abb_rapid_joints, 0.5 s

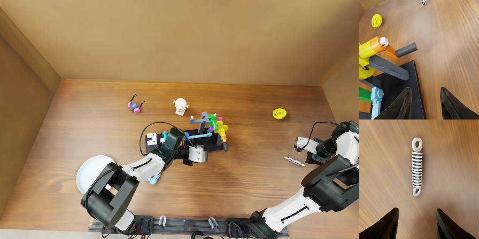R joints -45 117 96 -67 2 -110, 279 -531 90, 0 -2 -100, 90 -44 1, 40. L joints -30 97 44 15 41 54, 282 -62 114, 14 -88 -45, -93 4 -38, 31. Camera 12 40 895, 49 1 -87, 3 -100 0
T_ROB_R: MoveAbsJ [-45.1,117.3,95.7,-67.1,1.7,-109.7], vmax, fine, tool0;
T_ROB_R: g_MoveTo 40.0;
T_ROB_L: MoveAbsJ [-30.4,96.8,43.8,14.6,41.5,54.5], vmax, fine, tool0;
T_ROB_L: g_MoveTo 31.0;

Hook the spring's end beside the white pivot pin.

T_ROB_R: MoveAbsJ [-45.1,118.5,92.5,-63.5,0.9,-110.6], vmax, fine, tool0;
T_ROB_R: g_MoveTo 40.7;
T_ROB_L: g_MoveTo 30.3;
